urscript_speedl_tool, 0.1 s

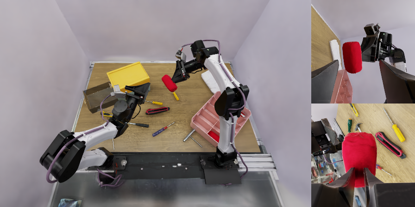R 95 626 505, -85 53 -4, 48 79 38, 14. L -48 604 443, 33 -10 94, 13 -98 -15, 71. Camera 854, 0 87 50, 100 0 0

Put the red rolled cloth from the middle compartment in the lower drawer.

speedl(in_tool([0.064, -0.046, 0.074, 0.21, 0.10, 0.05]), a=5) # right
rq_move(255) # right
speedl(in_tool([-0.056, -0.008, 0.016, -0.14, -0.04, -0.19]), a=5) # left
rq_move(43) # left
